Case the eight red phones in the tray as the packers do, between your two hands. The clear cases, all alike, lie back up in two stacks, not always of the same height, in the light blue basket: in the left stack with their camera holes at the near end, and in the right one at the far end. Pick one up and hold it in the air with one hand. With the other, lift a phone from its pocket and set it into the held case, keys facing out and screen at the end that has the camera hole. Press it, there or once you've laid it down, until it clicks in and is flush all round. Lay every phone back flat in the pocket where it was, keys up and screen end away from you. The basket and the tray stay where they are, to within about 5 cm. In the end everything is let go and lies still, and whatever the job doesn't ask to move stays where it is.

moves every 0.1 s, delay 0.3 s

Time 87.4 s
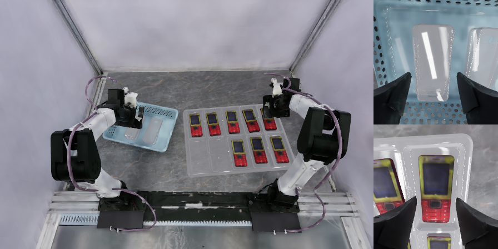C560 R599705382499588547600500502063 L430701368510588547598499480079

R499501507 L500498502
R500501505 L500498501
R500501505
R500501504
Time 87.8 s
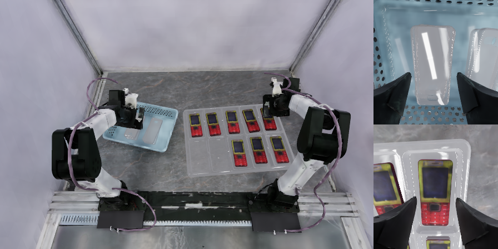C560 R599705383499587549600500502063 L430702369510588547598499480079

R500500504
R500497504
R500496504
R500496503
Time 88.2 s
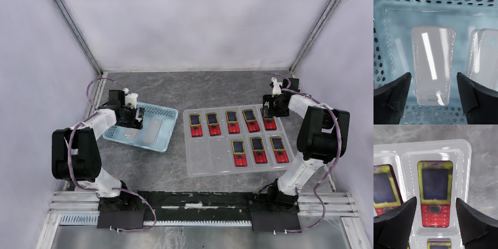C560 R599706384499587548600501501063 L430702369510587548598500480079

R500497503
R500497502
R500498502
hold
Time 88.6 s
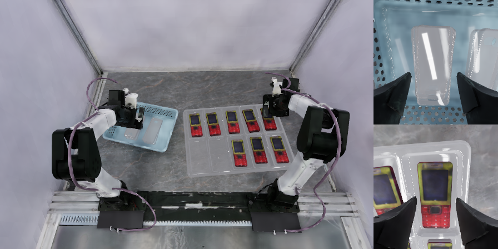C560 R599706384499587549600501500063 L430702369510587548598500480079

hold
hold
hold
hold
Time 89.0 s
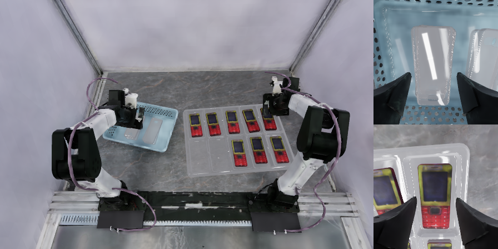C560 R599705385499587550600501500063 L430702369510587548598500480079

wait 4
R500504498
R500507497
R500507497
R500511496
R499514494
R499515493
R499514492
R499511493
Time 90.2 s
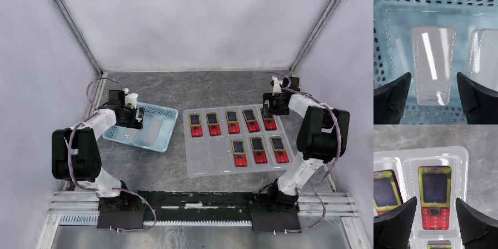C560 R600705386500586551600501500063 L430702369510587548598500480079

R499509494
R499509493
R499508493
R499505496
